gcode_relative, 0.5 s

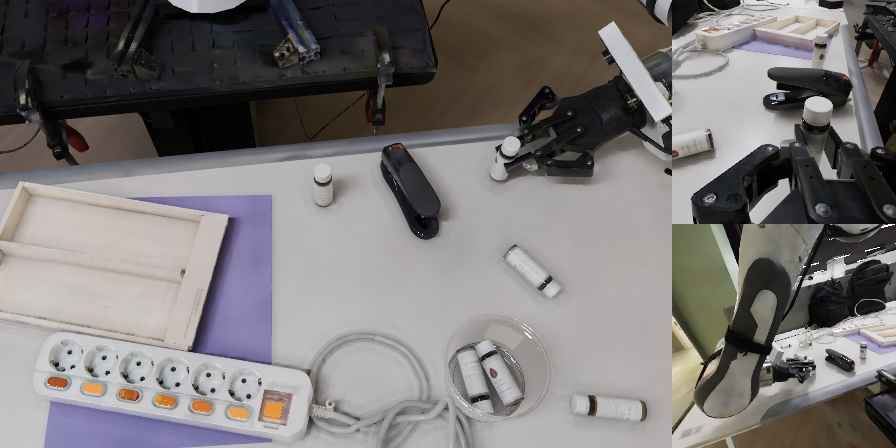R 328 362 55, 17 -93 -33, -98 -18 1, 23. Camera 763 73 788, -45 6 -89, 14 99 0

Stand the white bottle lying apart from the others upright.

G91 G1 X0.2 Y-0.2 Z0.4 A0.0 B0.0 C0.0 S0.1
